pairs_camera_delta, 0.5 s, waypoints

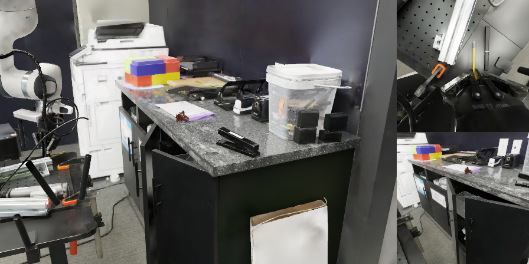R -577 92 1364, -11 98 14, -85 -16 50, 7. Camera 579, 0 -94 -34

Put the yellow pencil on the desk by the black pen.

position x=+6 y=-9 z=+21 rotation rx=+1.7 ry=-0.7 rz=-1.5 grip=-7
